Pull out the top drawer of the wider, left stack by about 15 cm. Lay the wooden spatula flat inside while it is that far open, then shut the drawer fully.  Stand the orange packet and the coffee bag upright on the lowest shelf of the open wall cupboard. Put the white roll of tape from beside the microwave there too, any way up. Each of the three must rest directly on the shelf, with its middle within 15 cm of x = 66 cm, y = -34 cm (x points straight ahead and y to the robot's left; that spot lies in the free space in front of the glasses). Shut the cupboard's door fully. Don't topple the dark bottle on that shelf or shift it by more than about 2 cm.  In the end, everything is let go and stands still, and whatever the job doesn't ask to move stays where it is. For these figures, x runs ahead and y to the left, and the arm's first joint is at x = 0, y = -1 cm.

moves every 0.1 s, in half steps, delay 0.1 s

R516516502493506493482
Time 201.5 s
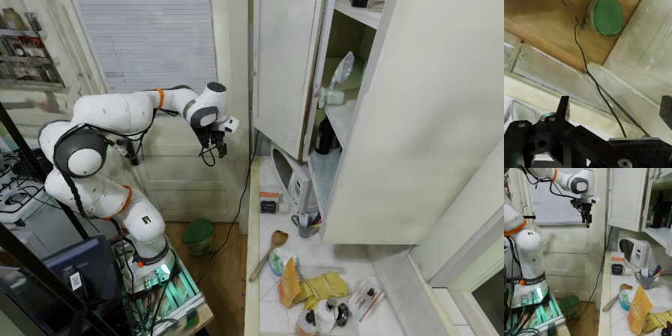C539 R461661483489597523452475584088e387584381

R531532507484514484482
R553550512475522474485
R564564515470526469495
R573572515470530467500
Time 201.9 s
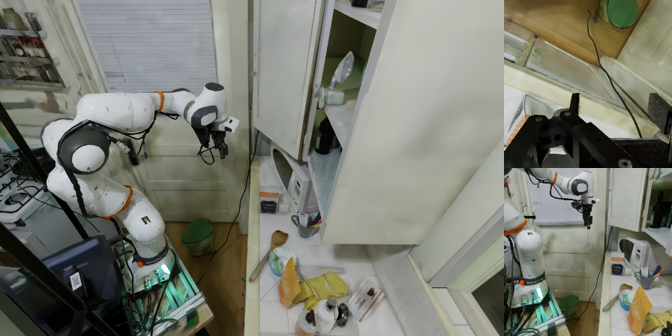C539 R465665484498599516456485588069e388583384

R577572513471532465500
R559550511479524475500
R561546509484522473500
R568546506486524470500
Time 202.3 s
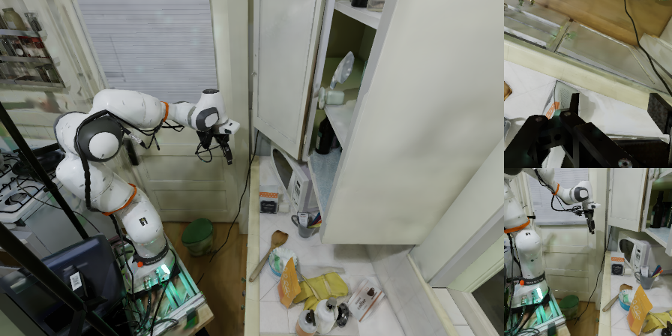C539 R474676485514599501467504594069e392582392

R562536503490522474500
R563544501494522473500
R569550496496522469500
R564548493498520469500
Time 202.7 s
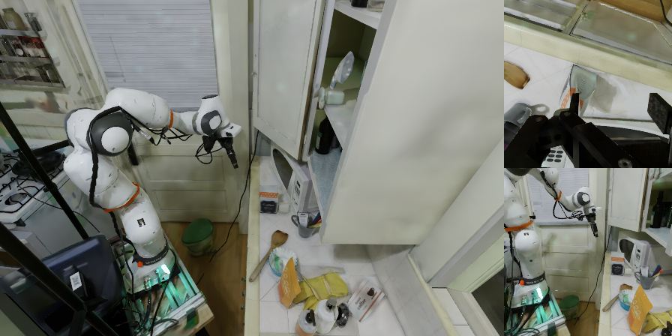C539 R483682485528596494478513597069e396582398

R563554487503520468500
R563556481507520467500
R557550480507516469500
R556550476511516469500
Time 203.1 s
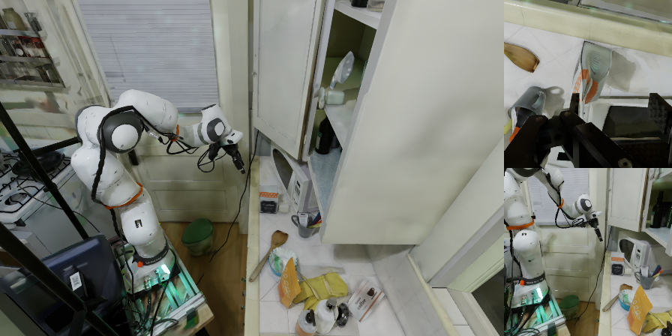C539 R493690483543590490490515598069e401582402

R554546476514514470500
R550542475516512472500
R533532481513508480500
R527526484512506484500
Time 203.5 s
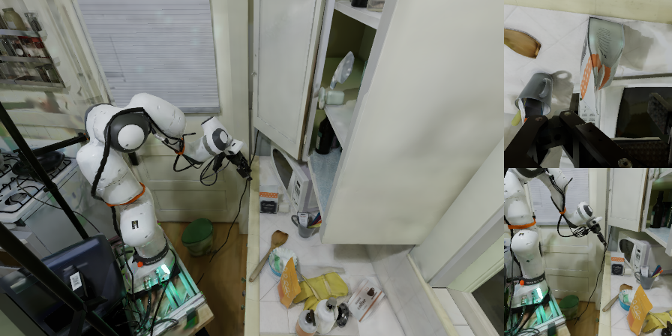C539 R502697479555583492499511599069e405582404

R522520489510506485500
R520516489510504485500
R518516490510504487500
R516514490510504489500
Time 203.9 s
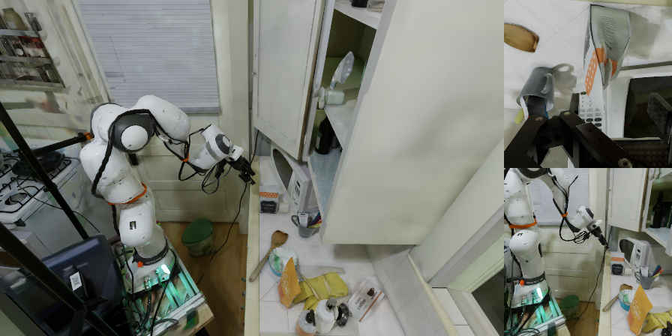C539 R506700477561579494502507600069e408583405

R513514492509504491500
R511512492509502493500
R511512492507502493500
R509510493507502493500
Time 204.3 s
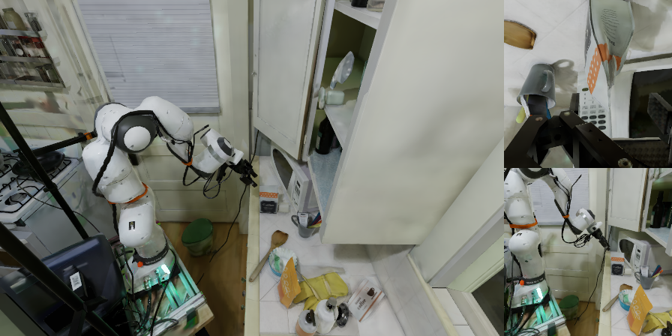C539 R509702475565576495504503600069e410583405

R505508495505500495500
R500506498
hold
hold
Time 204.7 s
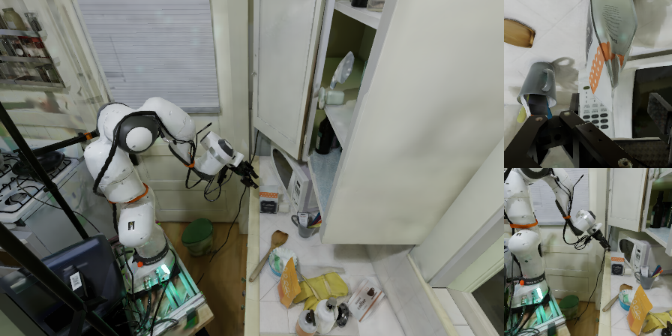C539 R510703475566575496504502600069e411583406

hold
hold
hold
hold
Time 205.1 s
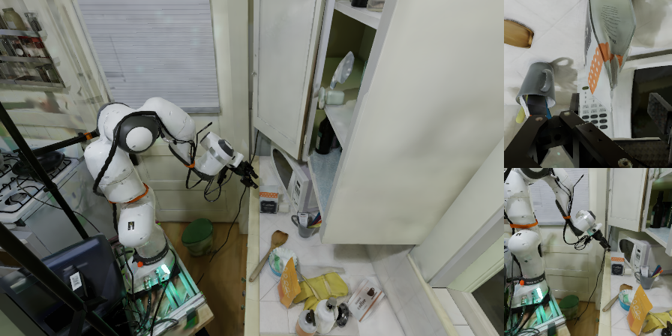C539 R510703475567574497504501600070e411583406

hold
hold
R500496500
R500496500
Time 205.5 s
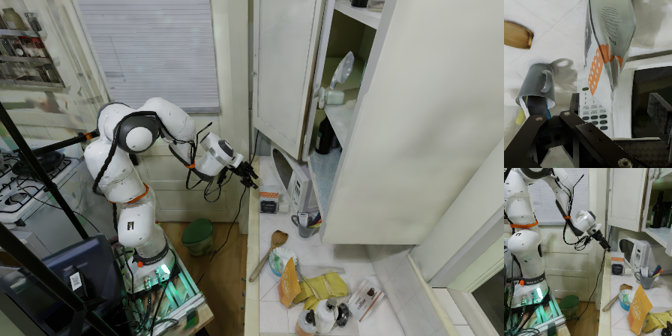C539 R510704475567575497504500600070e411583406

R516520500500502500500
R532544503500504500500
R546568503
R558584506500506502500
R559580511500506502500
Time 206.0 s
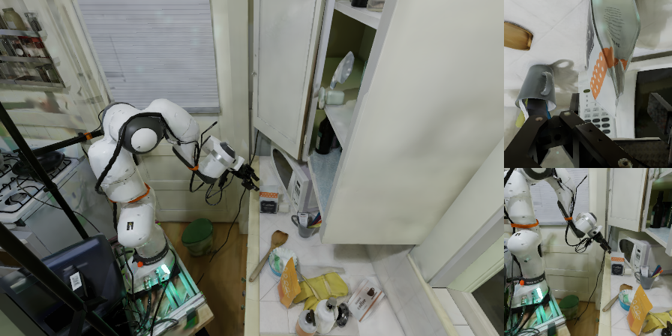C539 R512708474568574497504500600070e416584407

R555572512
R543550512
R531530509
R523514507498502500460
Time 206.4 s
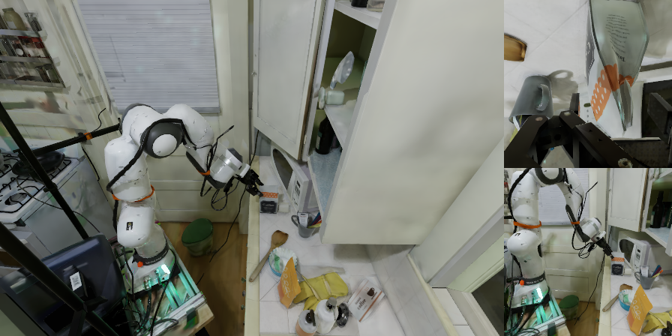C539 R517717474566575497506499600070e427587409

R518506505496502497460
R516502502496502497460
R516504500496502497460
R512506502496502497460
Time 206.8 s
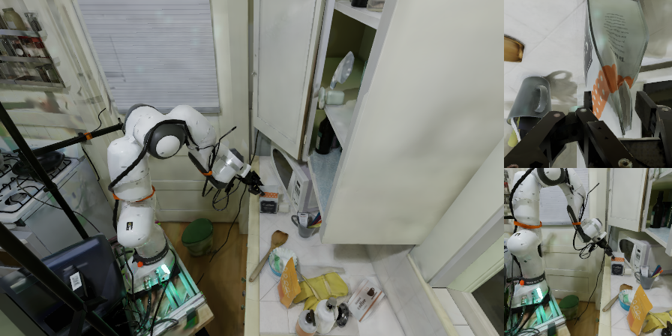C539 R518717475566575497506499600043e429588409

R508506503498502500462
R503506505498500500472
R500504500500500500480
R500504500500500502484
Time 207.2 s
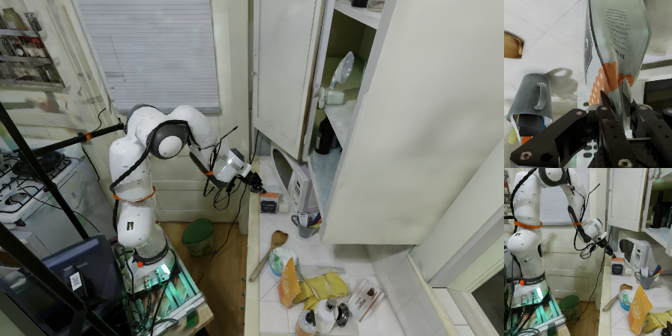C539 R519718475567574495507500600016e430589410

R500504500500500502484
R500504500500500502484
R500504500
R500504500
R500504500
R500504500
R496470499
R494434499
R494390485
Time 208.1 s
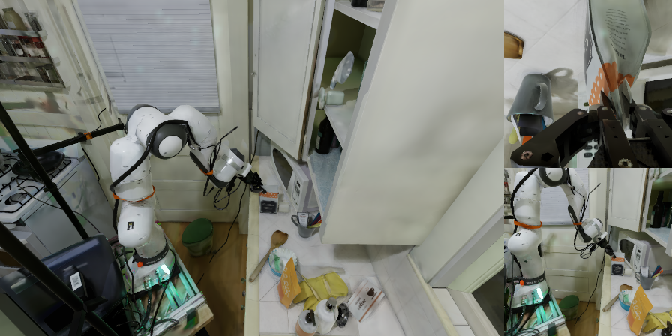C539 R520717475566575495508500600015e429588409

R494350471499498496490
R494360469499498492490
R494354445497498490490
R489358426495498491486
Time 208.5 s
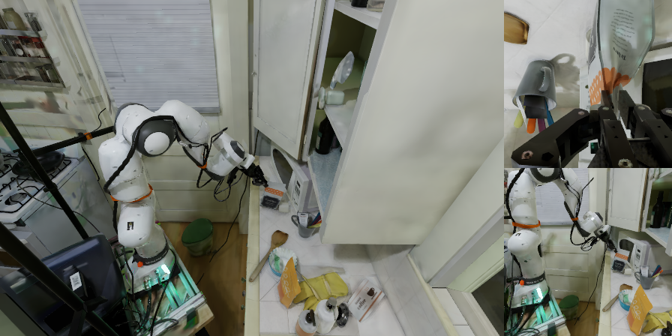C539 R522704474565576494509500600009e420585407

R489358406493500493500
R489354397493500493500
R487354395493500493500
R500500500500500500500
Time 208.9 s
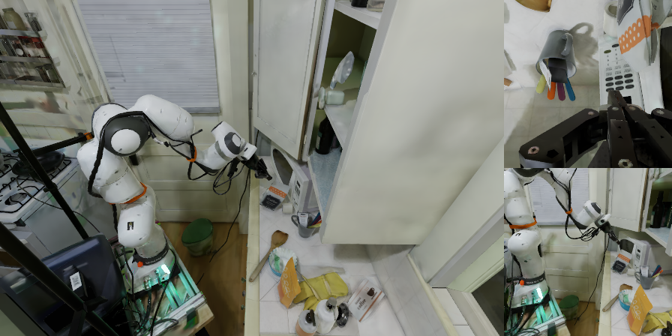C539 R525685464566574490512502599000e406582402

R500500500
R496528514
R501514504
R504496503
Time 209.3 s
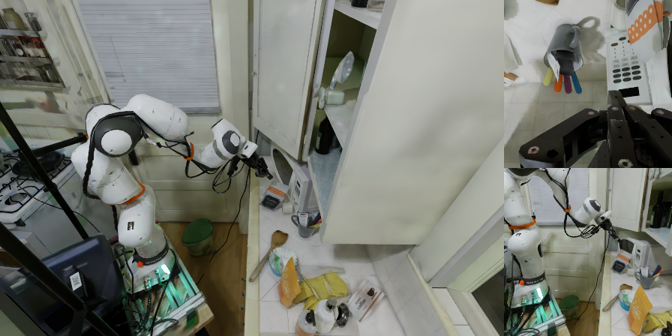C539 R525683462566575490512503599000e403582401

R500490502
R498488502
R498488502
R496490501
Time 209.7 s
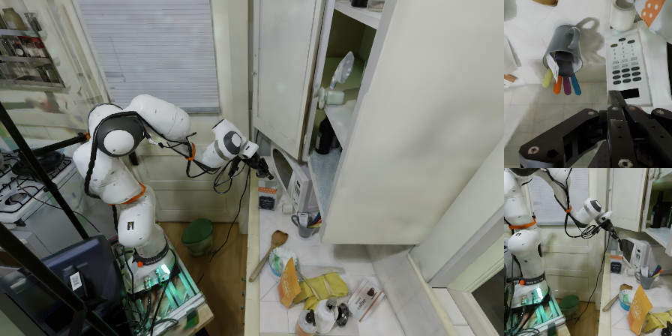C539 R526684462565575490512503599000e404582401

R496490499
R494492497
R495492495
R495496495
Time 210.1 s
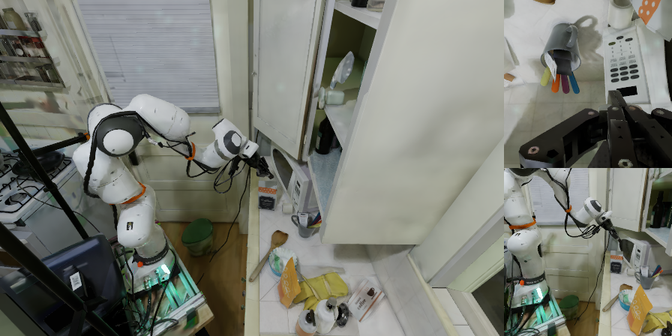C539 R526683462566575491511502599000e404582401

R495500495
R493504495
R495504495
R496502497
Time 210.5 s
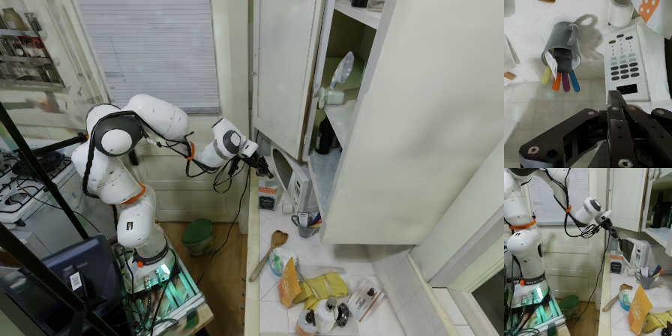C539 R526682462566574491512502599000e403582401

hold
hold
hold
hold
R485514520500502500540
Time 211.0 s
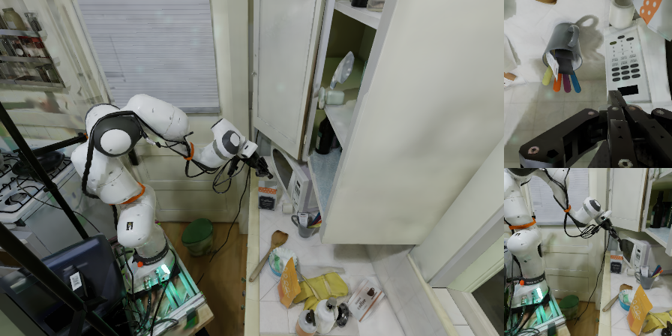C539 R525682462566574491512502599000e402582401

R470526540500502498540
R457540556500504498540
R452550564500506498540
R464548555500506498540
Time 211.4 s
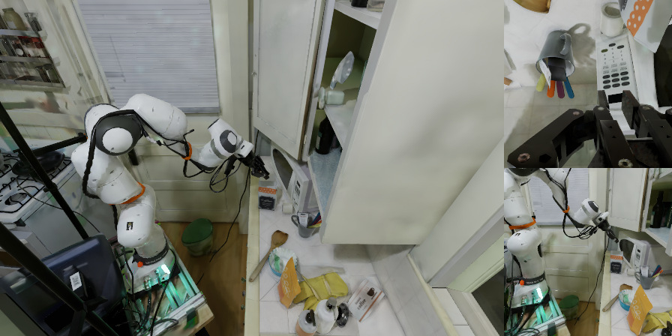C539 R520685467566574492511501599025e402582402

R469552558500506498540
R476552557500506498531
R480552556500506498521
R493538548500504498513
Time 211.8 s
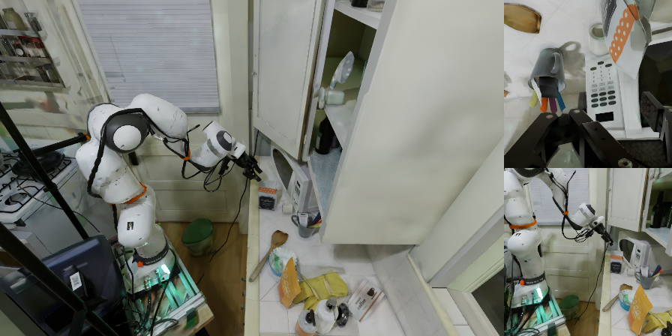C539 R513692474566575491513500599061e405582404

R500532542
R506528539
R507526537
R505524537
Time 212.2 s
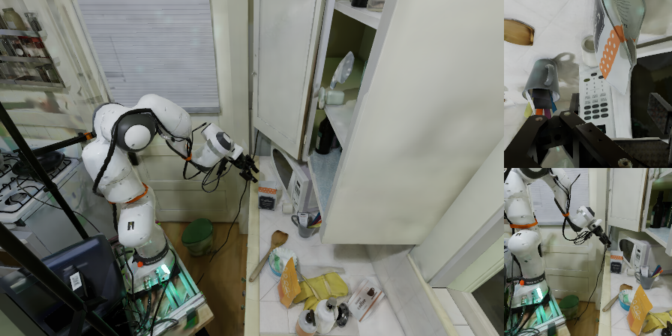C539 R510697479566575492513500599070e409583406

R505522535
R508520531
R508518529499504496500
R508516529501504496500
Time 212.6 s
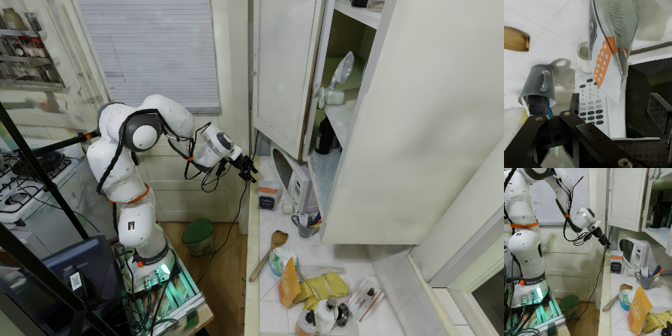C539 R509700481566575492513500599070e412584407

R508516529
R510512526
R511508520
R514506518
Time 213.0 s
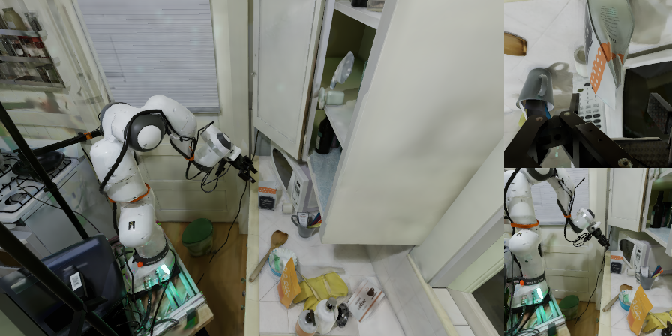C539 R508702483565575492514499599070e414584408

R514504516
R514502516
R512502516
R510504516
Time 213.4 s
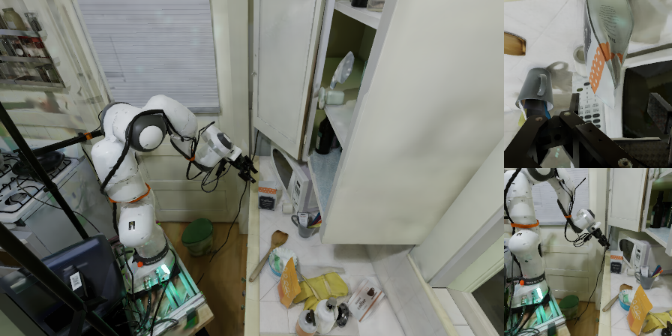C539 R508702484566575491514499599070e415584409

R506504511
R505504505
R504502499
R503500496
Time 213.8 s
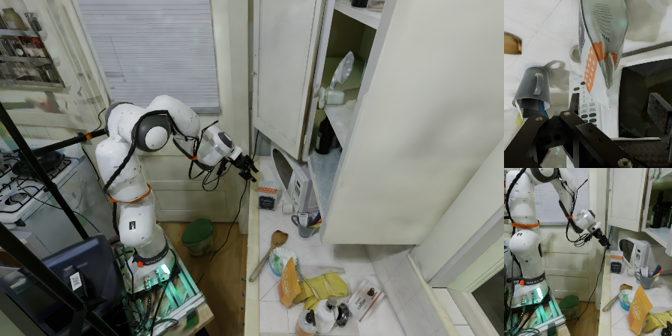C539 R509703486567574491515499599070e417585410

R501498496
R499496496
R498496498
R498496498
R498496498
R498496498
R498496498
R498496498
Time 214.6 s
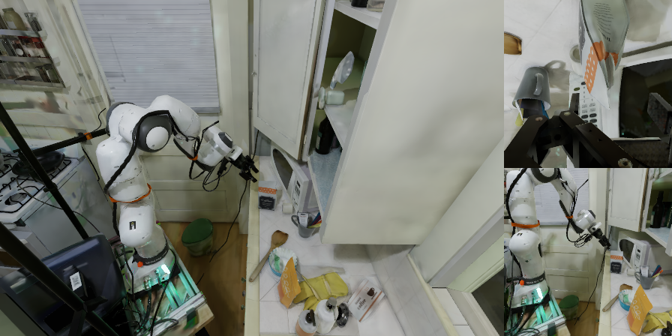C539 R510703485567574490515499599070e418585410

R515522494
R532546490
R544570490
R550590493
R546588503
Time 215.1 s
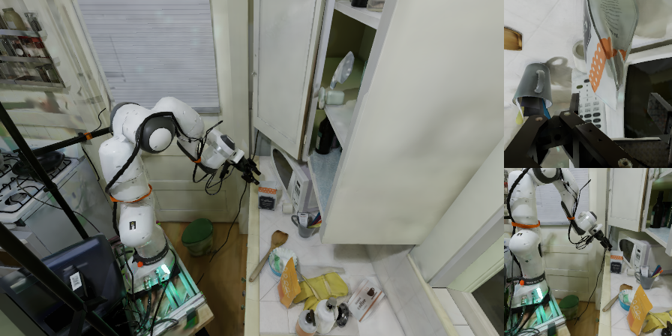C539 R514706483568572490515500599070e421586411

R541578510503498507500
R528554514
R518534517
R510520516504500503460
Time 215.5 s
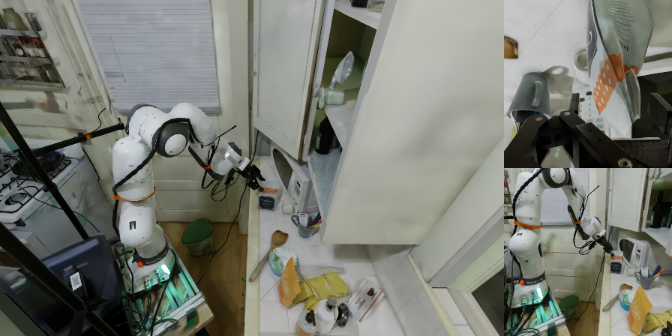C539 R518715481568573490515501599070e430590413

R504512513504500503460
R503512510504500503460
R501512508502500502460
R501512508502500502460
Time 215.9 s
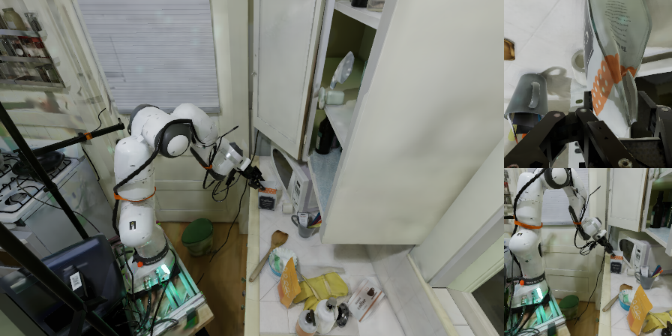C539 R519716482567573490515500599042e432590413

R501510508502500502462
R501508506502500502472
R499506504502500502480
R499506504502500502484
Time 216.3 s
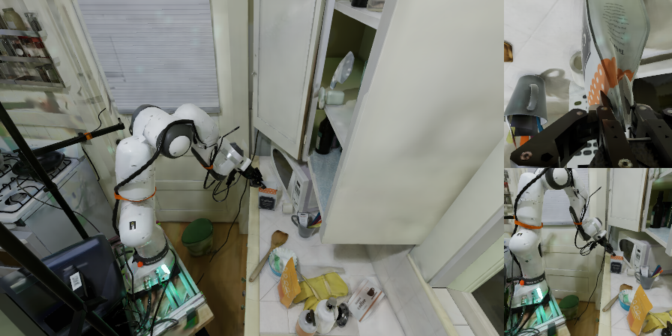C539 R520717483567573490515500599016e433591413

R497506504502500502484
R497506504502500502484
R497506504
R497506504
R497506504
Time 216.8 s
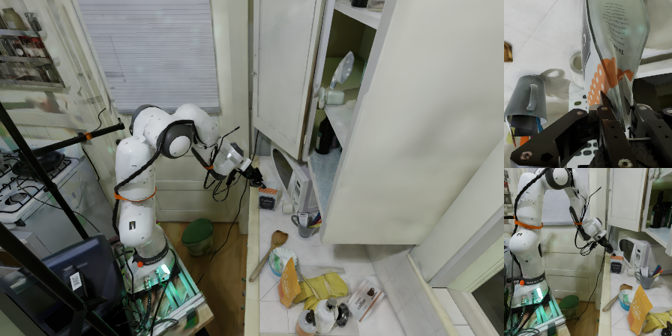C539 R520717483567574490515500599016e433591413

R497506504
R495478503
R493452503
R490424501
R490396497
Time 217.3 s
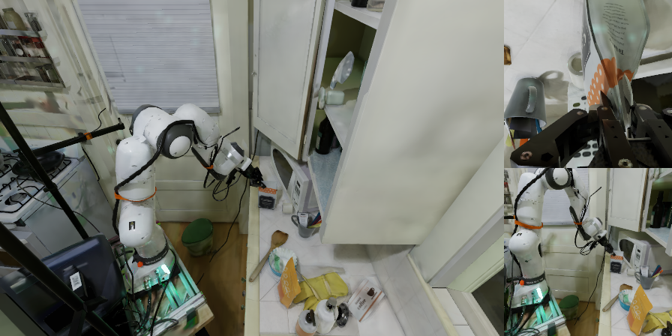C539 R519716484565575491516498599016e432591413

R494400489495496495490
R499414482493496491490
R498438475493496493490
R494458471493498495490
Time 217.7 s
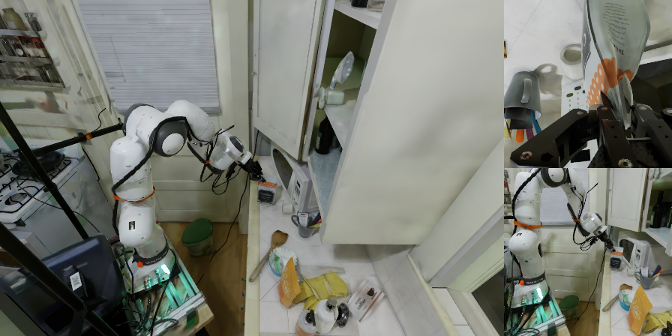C539 R519709487565576493515496599016e428589412

R492464471493498495490
R494464471493498495490
R496462475493498495490
R501462482495500493490
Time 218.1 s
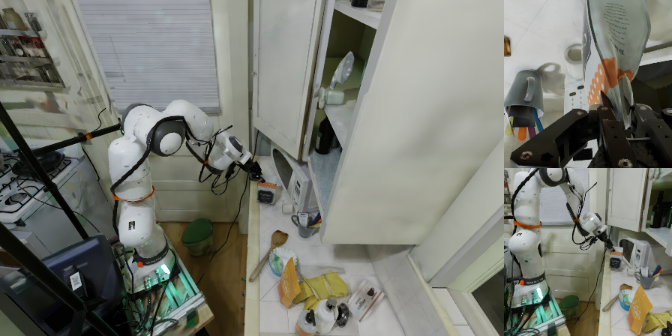C539 R518708485565576492514498599015e427588411

R503466490499500494490
R505476495
R504488499
hold
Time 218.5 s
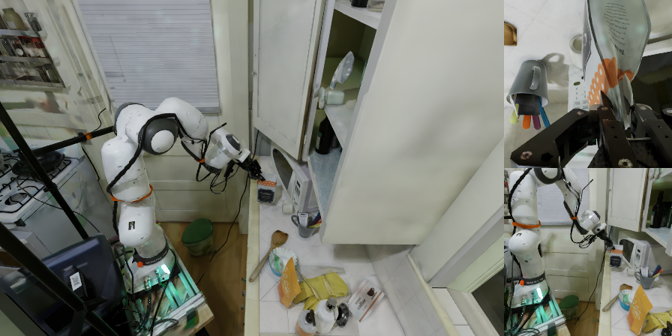C539 R518703483567574491514499599015e422586410

R504506503
R504508503
R503508505
R501506506
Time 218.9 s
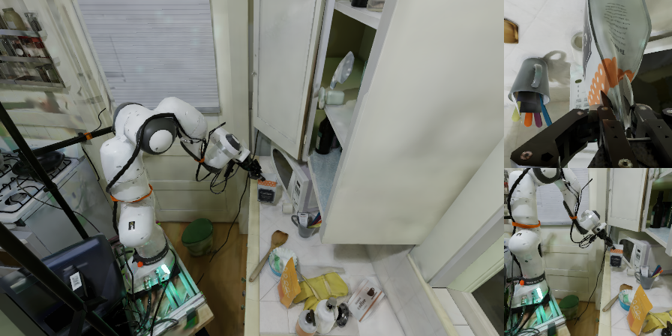C539 R518703483567574491514499599015e422586410

R501506508
R501506508
R501506508
R501504508
R503500507
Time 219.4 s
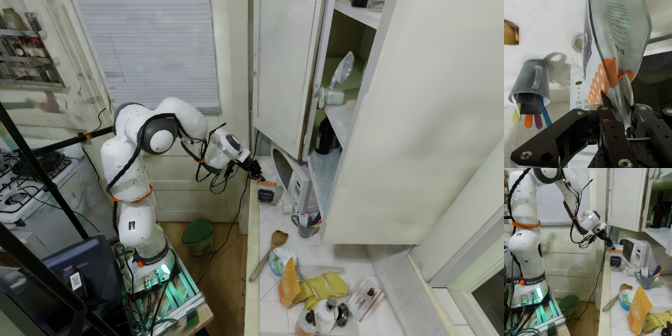C539 R518704483567574491514499599015e422586410

R505498507
R505498505
R504498503
hold
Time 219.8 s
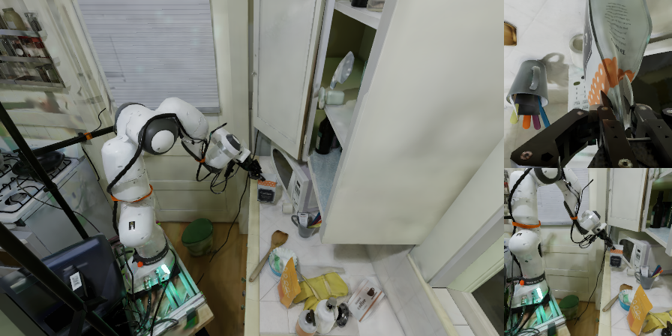C539 R518704483567574491514499599015e423586410

hold
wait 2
R504472474496500499490
R507444452492502501490
R509406424488502502490
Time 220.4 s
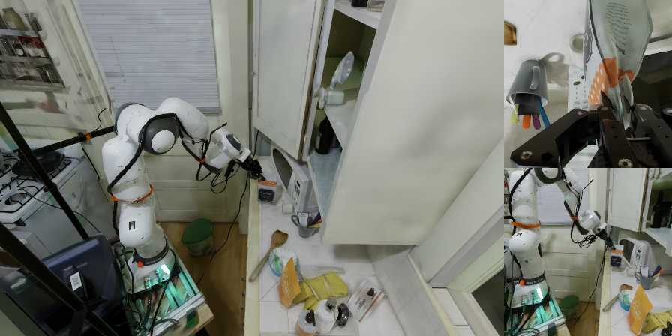C539 R519703483566575491514500599015e422586410

R510376404486502500490
R506360388484502498490
R500358377482502497490
R496364372484500498490
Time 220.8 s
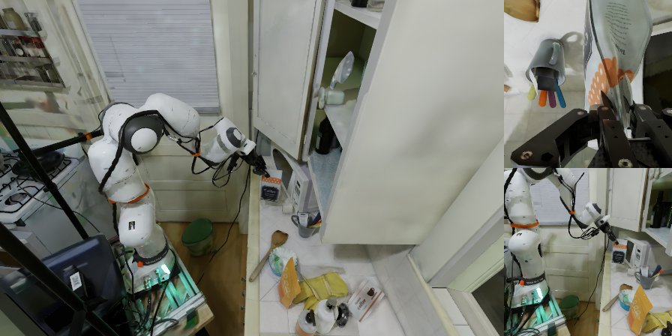C539 R523688473564575486516505599015e412583405

R497372370484500500490
R499376370486498500490
R500380375490496501490
R503384379492494501490
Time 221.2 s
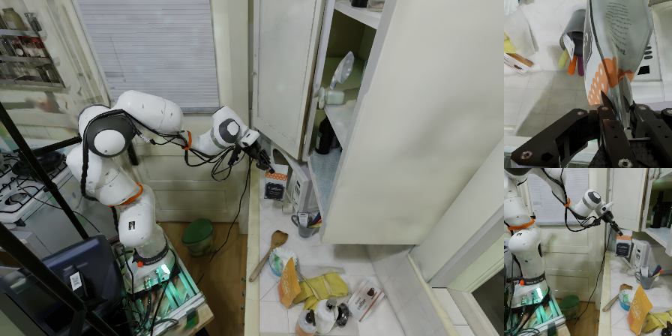C539 R527668457564574482515511598015e397582399

R505388383496492501490
R508390386498490500490
R512392389500490500490
R517394393504486501490
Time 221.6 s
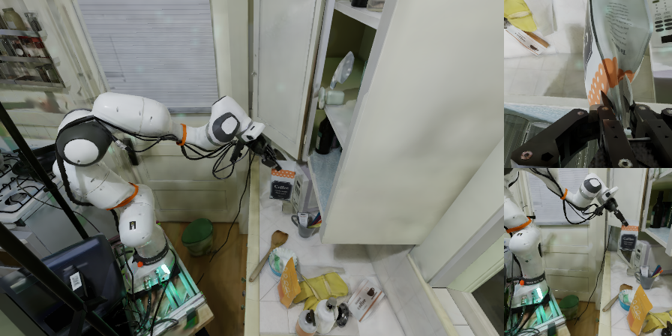C539 R531650440565574483512512599015e388583392

R523392398508484499490
R530392401510482499490
R538392406512480498490
R543392411515478496490
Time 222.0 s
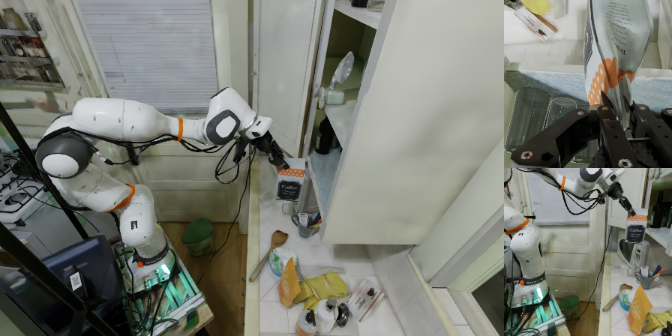C539 R535636425566575490506508599015e383584385

R547394414517478496490
R532424446510484497490
R518456476504490499490
R503482505500494500490
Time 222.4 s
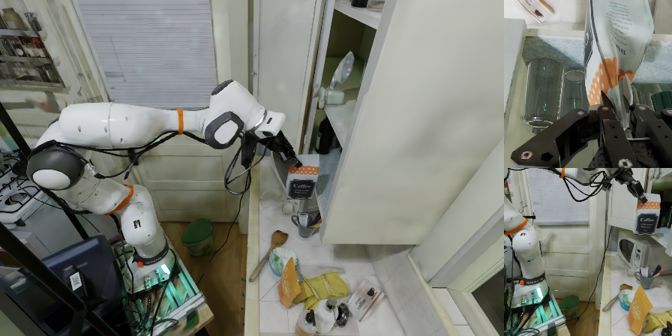C539 R542620408568574502497500600015e384585378

R498496516
R498498514
R499498508
R499498504
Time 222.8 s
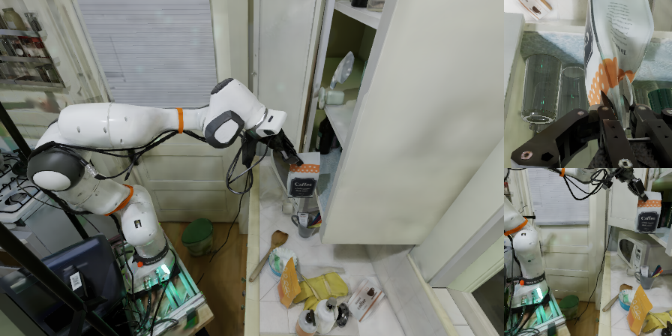C539 R542619409568574504495499600015e384585377

hold
hold
hold
hold
